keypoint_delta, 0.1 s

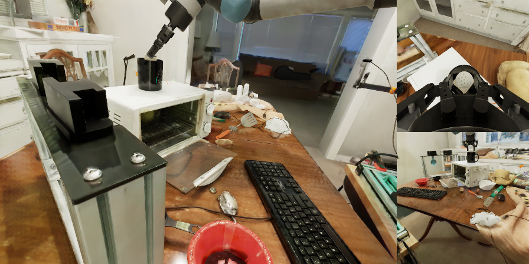R -141 56 665, -58 81 -10, -15 1 99, 48. Camera 378, 5 44 90, 99 -11 0

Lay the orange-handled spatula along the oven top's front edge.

R500487500501500496499500505
